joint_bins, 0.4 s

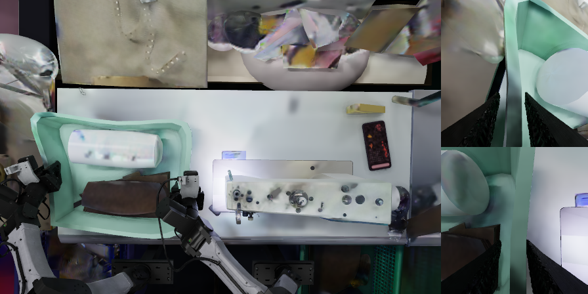R joints 53 109 74 -27 15 51, 308 95 72, 48 20 -85, 1 -97 -22, 42. L joints 48 111 74 -25 29 21, 364 512 70, 63 -5 -77, 23 -94 25, 42. Camera 462 -12 1098, -3 -1 -100, 1 -100 1

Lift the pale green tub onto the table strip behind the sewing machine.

128 127 128 128 128 128 91 128 127 127 130 128 127 91
